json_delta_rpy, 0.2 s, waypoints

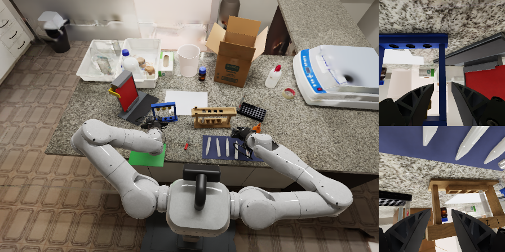R 469 -200 106, 73 35 -59, -35 93 12, 32. L 502 279 103, 88 22 -42, -24 97 0, 37. Camera -166 30 1079, 54 3 -84, 8 -100 1

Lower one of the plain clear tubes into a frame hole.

{"right": {"position": {"x": -0.4, "y": -21.4, "z": -0.1}, "rotation": {"roll": -1.7, "pitch": 4.4, "yaw": -1.9}}, "left": {"position": {"x": 0.0, "y": -0.1, "z": 0.1}, "grip": 0.40}}
